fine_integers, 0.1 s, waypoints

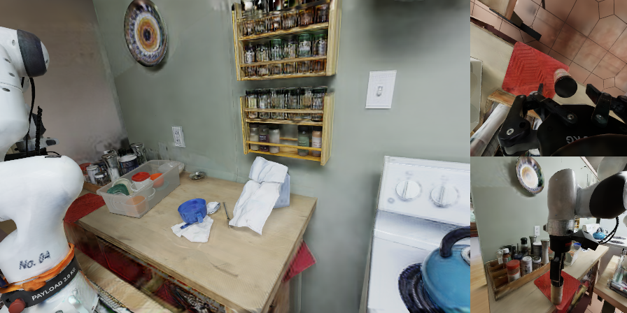R 213 563 118, -1 -2 -100, -49 87 -1, 88. Camera -91 -590 519, 78 51 -35, 52 -85 -8
21339,56294,11795,7849,-30278,252,8754

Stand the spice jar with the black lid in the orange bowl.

21597,57080,8582,7817,-30431,-99,8800
